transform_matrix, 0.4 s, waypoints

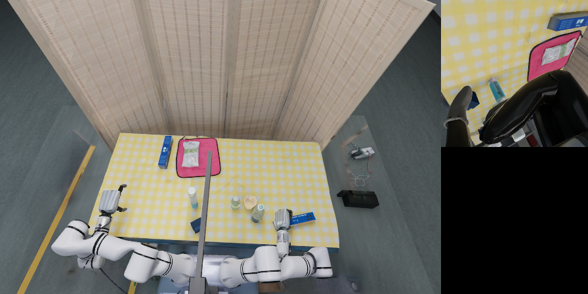R 296 -422 74, 14 -48 -87, 96 27 0, 62, tips -16 88 130, -25 140 137, -30 87 92, -42 91 72, -59 88 68. L 297 436 273, 46 -44 -77, 88 10 47, 99, tips 11 66 139, 22 155 138, 32 82 94, 39 80 74, 53 87 60. Camera -103 -29 1418, 54 1 -84, 6 -100 3
right matrix: -0.235 0.962 0.137 0.296 0.834 0.272 -0.481 -0.422 -0.500 0.001 -0.866 0.074; gripper: 0.062; thumb: -0.016 0.088 0.130; index: -0.025 0.140 0.137; middle: -0.030 0.087 0.092; ring: -0.042 0.091 0.072; little: -0.059 0.088 0.068
left matrix: 0.130 0.876 0.465 0.297 0.890 0.103 -0.444 0.436 -0.437 0.471 -0.766 0.273; gripper: 0.099; thumb: 0.011 0.066 0.139; index: 0.022 0.155 0.138; middle: 0.032 0.082 0.094; ring: 0.039 0.080 0.074; little: 0.053 0.087 0.060

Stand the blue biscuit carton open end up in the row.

right matrix: -0.235 0.962 0.137 0.299 0.834 0.272 -0.481 -0.434 -0.500 0.001 -0.866 0.050; gripper: 0.068; thumb: -0.016 0.089 0.130
left matrix: 0.130 0.877 0.463 0.297 0.889 0.103 -0.445 0.436 -0.438 0.470 -0.766 0.273; gripper: 0.103; thumb: 0.011 0.067 0.138; index: 0.022 0.154 0.139; middle: 0.032 0.081 0.094
